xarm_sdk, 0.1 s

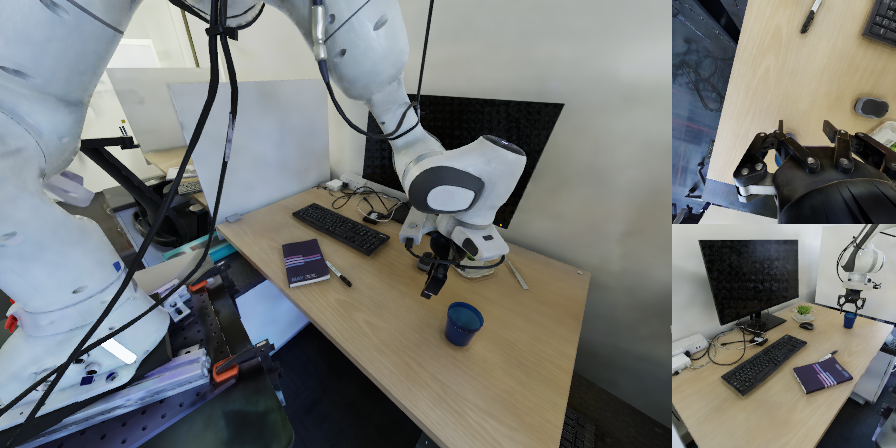R 577 -232 126, -4 15 -99, 89 45 3, 72. Camera 156 -435 567, 50 68 -54, 80 -60 -2
arm.set_servo_cartesian([577.4, -232.0, 125.6, 178.3, -8.9, 117.2])
arm.set_gripper_position(695)

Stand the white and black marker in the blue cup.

arm.set_servo_cartesian([555.4, -194.1, 129.9, 177.7, -11.0, 111.8])
arm.set_gripper_position(623)
